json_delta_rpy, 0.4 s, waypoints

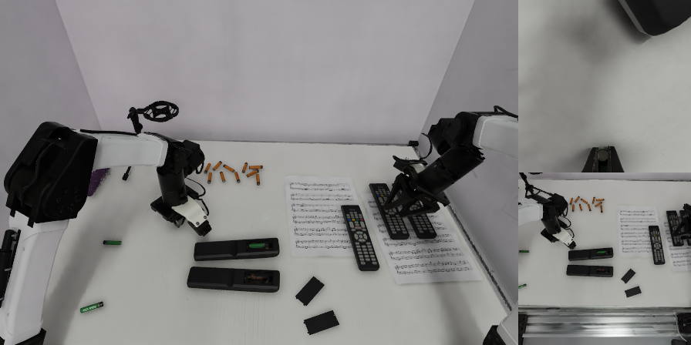R 330 -309 135, 0 50 -87, 0 87 50, 44. L 381 216 13, 4 5 -100, -80 60 0, 9. Camera -176 7 670, 76 0 -65, 1 -100 2

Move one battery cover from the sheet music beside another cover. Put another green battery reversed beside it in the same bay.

{"right": {"position": {"x": 0.0, "y": 0.2, "z": 0.2}, "rotation": {"roll": 0.1, "pitch": 0.0, "yaw": 0.0}}, "left": {"position": {"x": -3.3, "y": -11.0, "z": 60.8}, "rotation": {"roll": -1.5, "pitch": -0.3, "yaw": 3.2}, "grip": 0.00}}
